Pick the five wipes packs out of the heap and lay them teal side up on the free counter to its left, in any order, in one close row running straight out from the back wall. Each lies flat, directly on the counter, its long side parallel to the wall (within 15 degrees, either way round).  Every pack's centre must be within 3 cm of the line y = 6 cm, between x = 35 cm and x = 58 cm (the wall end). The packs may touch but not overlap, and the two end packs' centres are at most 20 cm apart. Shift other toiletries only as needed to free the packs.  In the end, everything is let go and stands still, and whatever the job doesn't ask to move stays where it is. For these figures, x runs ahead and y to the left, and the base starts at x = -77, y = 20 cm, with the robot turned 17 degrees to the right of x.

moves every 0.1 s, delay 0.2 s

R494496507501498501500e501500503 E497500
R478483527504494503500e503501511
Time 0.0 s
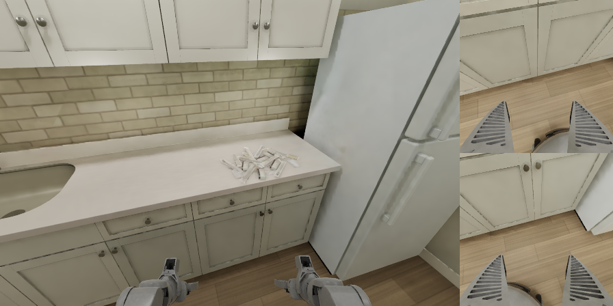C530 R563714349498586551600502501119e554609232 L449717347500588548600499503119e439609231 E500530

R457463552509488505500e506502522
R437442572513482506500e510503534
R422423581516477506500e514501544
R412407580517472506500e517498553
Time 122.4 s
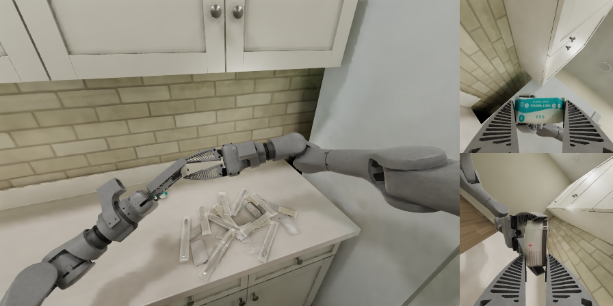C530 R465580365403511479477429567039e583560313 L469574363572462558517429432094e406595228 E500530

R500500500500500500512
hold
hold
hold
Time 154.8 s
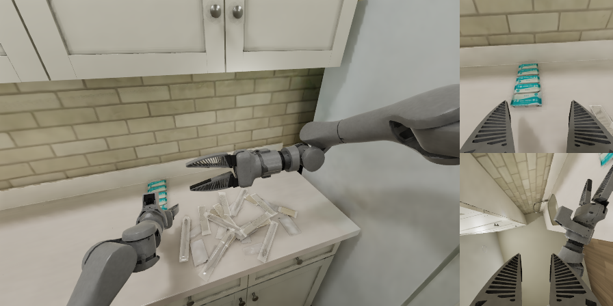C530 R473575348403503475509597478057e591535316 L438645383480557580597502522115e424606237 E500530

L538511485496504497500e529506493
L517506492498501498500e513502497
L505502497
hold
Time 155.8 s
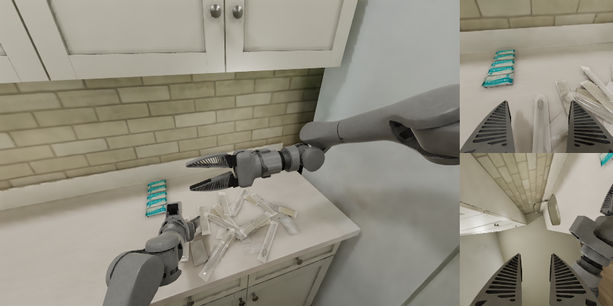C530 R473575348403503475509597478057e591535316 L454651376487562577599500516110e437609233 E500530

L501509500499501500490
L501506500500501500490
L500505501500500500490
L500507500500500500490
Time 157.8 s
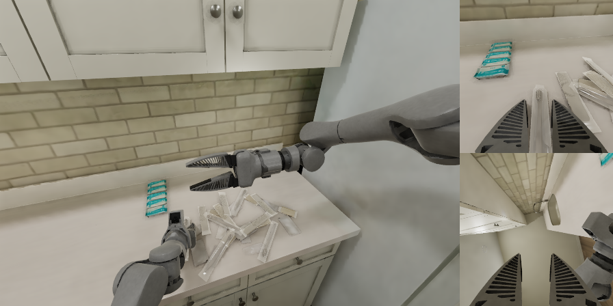C530 R473575348403503475509597478057e591535316 L454660376488562578599500515047e435609232 E500530

L500503500
hold
hold
hold
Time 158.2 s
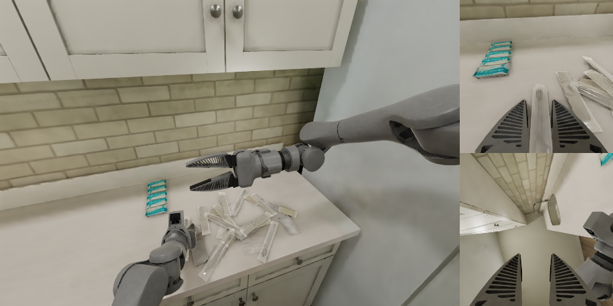C530 R473575348403503475509597478057e591535316 L454660376488562578599500515047e434609232 E500530

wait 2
L501501500500500500495
L501501500500500500495
L501501500500500500490
L501500500499500500490
L501500499499500500490
L501500499500501500490
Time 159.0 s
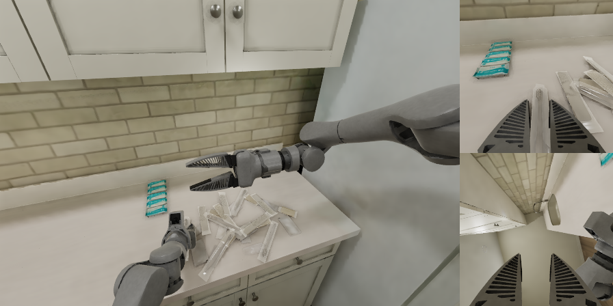C530 R473575348403503475509597478057e591535316 L454660377488562578599500515032e434609232 E500530

L500500500500500500490
L500500500500500500490
L500500500500500500490
L500500500500500500495
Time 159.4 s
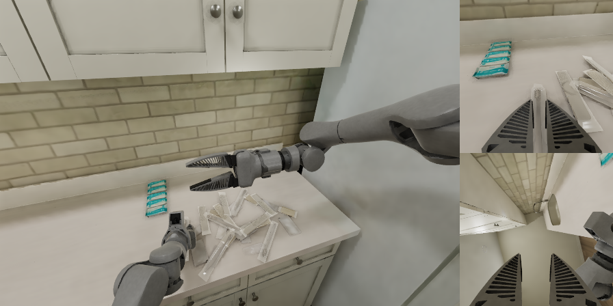C530 R473575348403503475509597478057e591535316 L454660376488562578599500515023e434609232 E500530

L500500500500500500495
L500500500500500500495
L500500500500500500505
hold
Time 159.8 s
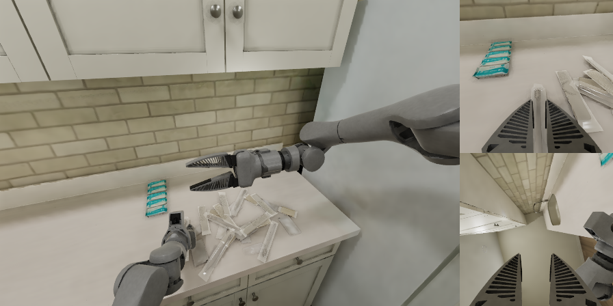C530 R473575348403503475509597478057e591535316 L454660376488562578599500515023e434609232 E500530

hold
L500498500
L500495500
L500492501
L499489501
L499490502500497500500
L498492502500494500500
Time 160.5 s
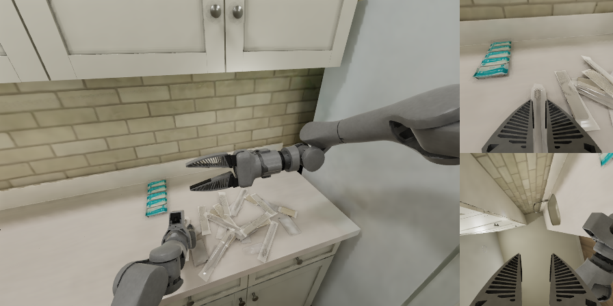C530 R473575348403503475509597478057e591535316 L455659376489562577599500514023e436609232 E500530

L501494503501489500500
L499496503501485500500
L501497503501483499500
L501497503501482500500
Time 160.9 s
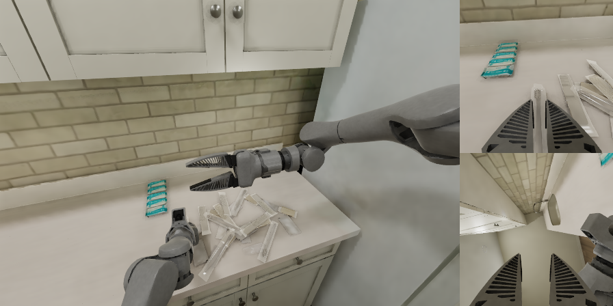C530 R473575348403503475509597478057e591535316 L455657376478562575596501528023e444610234 E500530

L502498503501482500500
L501499504501483499500
L501499504501488499500
L502499503501493500500
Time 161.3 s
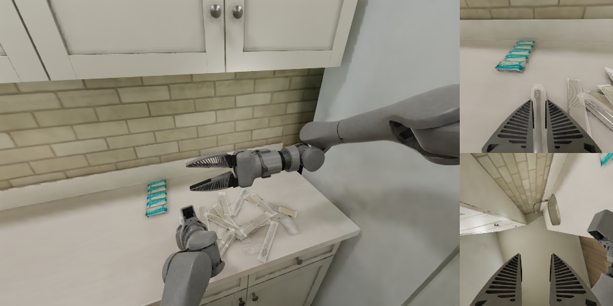C530 R473575348403503475509597478057e591535316 L454658376460562567586501550023e458610239 E500530

L499499502501495500500
L498500502500496500500
L498500502500495501500
L497500502501496501500
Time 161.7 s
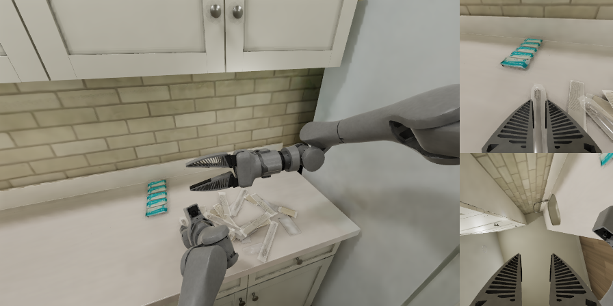C530 R473575348403503475509597478057e591535316 L456658376456563564582500557023e464609242 E500530

L498500502
L498500502
L498500501
L498500502
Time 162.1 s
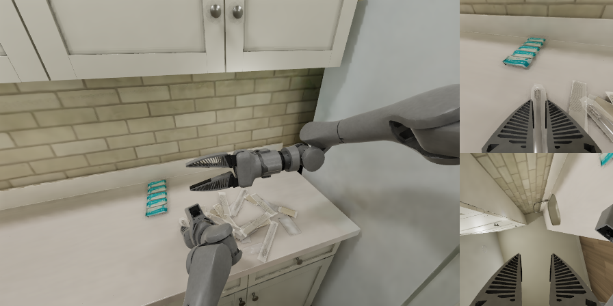C530 R473575348403503475509597478057e591535316 L456659376454563563580500559023e465609243 E500530

L497500502
L497500502501499501500
L497499502e505499501
L498499501
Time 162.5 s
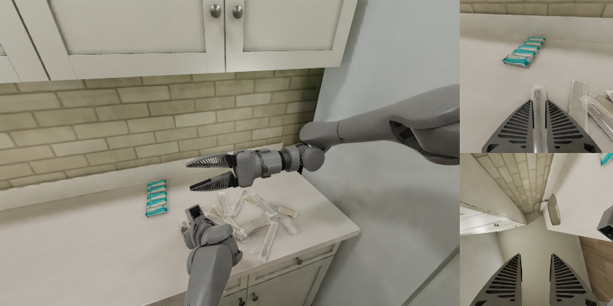C530 R473575348403503475509597478057e591535316 L455660376453562563580500560023e465609243 E500530

hold
hold
hold
hold
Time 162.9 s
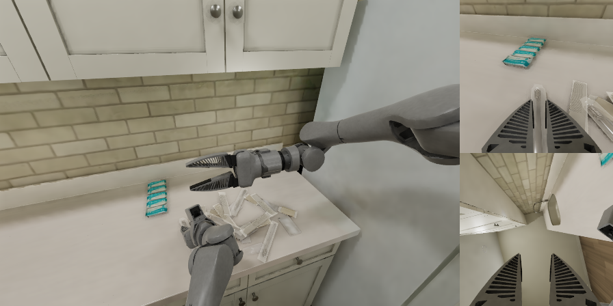C530 R473575348403503475509597478057e591535316 L455660377453562563580500560023e466609243 E500530

hold
hold
hold
L500500500500500500528
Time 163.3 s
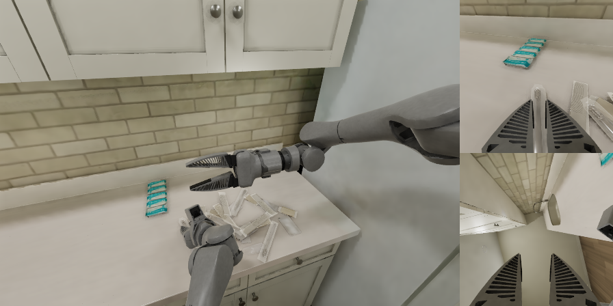C530 R473575348403503475509597478057e591535316 L455660376453562563580500560023e466609243 E500530

L500500500500500500528
L500500500500500500518
hold
hold
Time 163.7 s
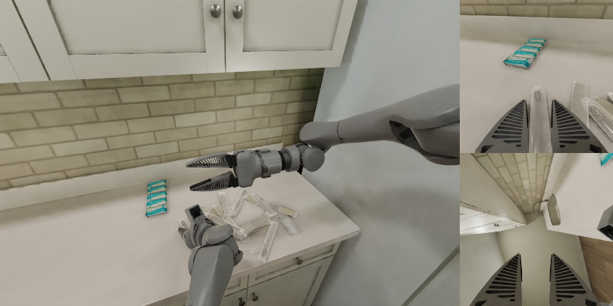C530 R473575348403503475509597478057e591535316 L455660376452562563580500560049e466609243 E500530

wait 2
L500499501
L500498501
L500489501501500501500
L499480500503500502500
L494473499504508503500
L487470497504516503500
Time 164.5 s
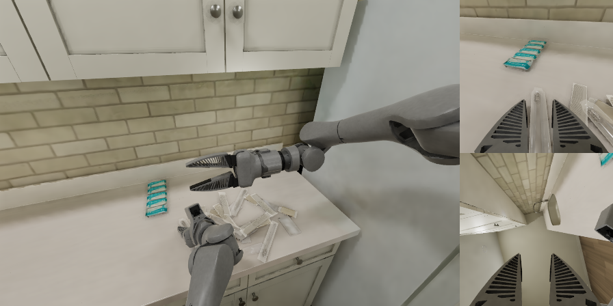C530 R473575348403503475509597478057e591535316 L455655377452560564580500560049e464609241 E500530

L483469495505518504500
L481470494507517505500
L489485496504510503500
L496498496500504502500
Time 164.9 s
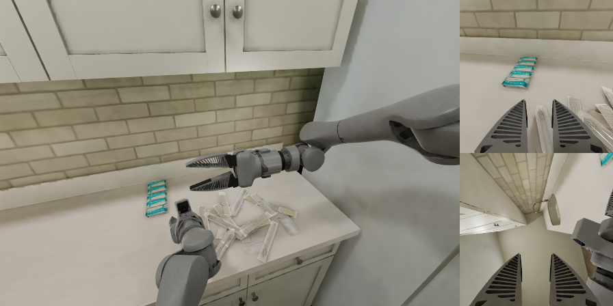C530 R473575348403503475509597478057e591535316 L449642377465551579591499541049e454610233 E500530

L502502499
L502501500
L502501500
L502501500
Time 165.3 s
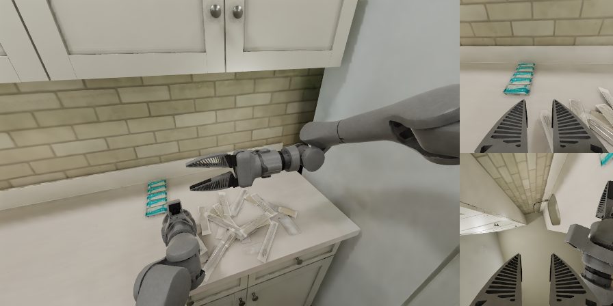C530 R473575348403503475509597478057e591535316 L448641376467550580593501538049e447610230 E500530

hold
hold
hold
hold
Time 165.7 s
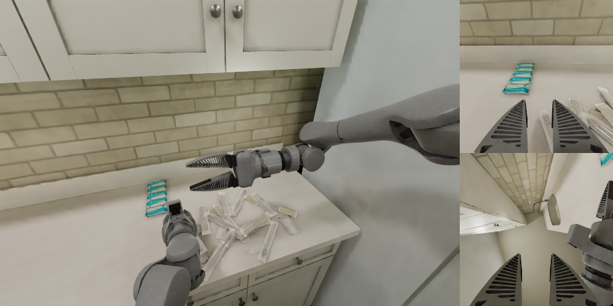C530 R473575348403503475509597478057e591535316 L448641376467550580593501538049e447610230 E500530

hold
hold
hold
hold
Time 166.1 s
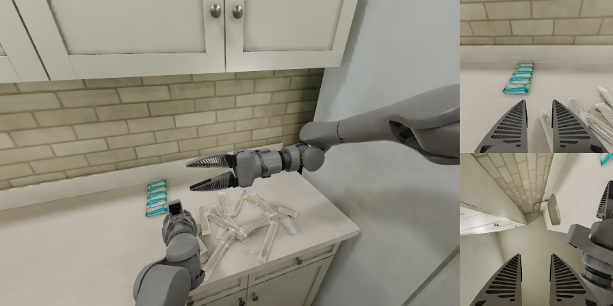C530 R473575348403503475509597478057e591535316 L448641376467550580593501537049e447610230 E500530

hold
hold
hold
hold
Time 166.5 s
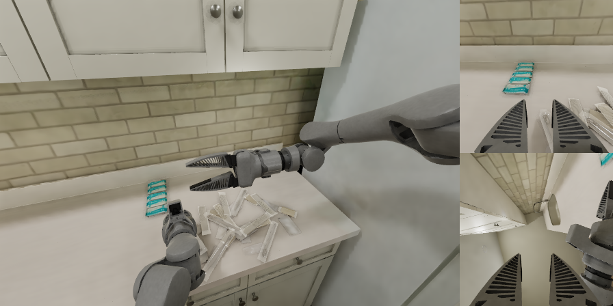C530 R473575348403503475509597478057e591535316 L448641376467550580593501537049e447610230 E500530

hold
hold
hold
hold
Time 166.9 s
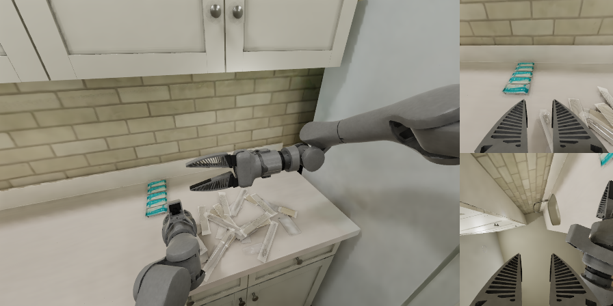C530 R473575348403503475509597478057e591535316 L448641376467550580593501537049e447610230 E500530

done
